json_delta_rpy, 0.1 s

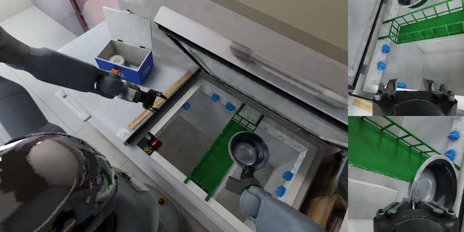R 482 -250 23, 60 19 -78, 73 27 63, 9. L 449 205 117, 55 -41 -73, -83 -18 -53, 56. Camera 117 -136 883, 36 31 -88, 65 -76 0

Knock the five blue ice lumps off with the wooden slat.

{"right": {"position": {"x": 1.6, "y": -12.4, "z": -2.6}, "rotation": {"roll": -0.1, "pitch": 0.2, "yaw": -1.4}, "grip": 0.02}, "left": {"position": {"x": 2.1, "y": 1.8, "z": -0.4}, "rotation": {"roll": -1.0, "pitch": 0.2, "yaw": 1.5}}}
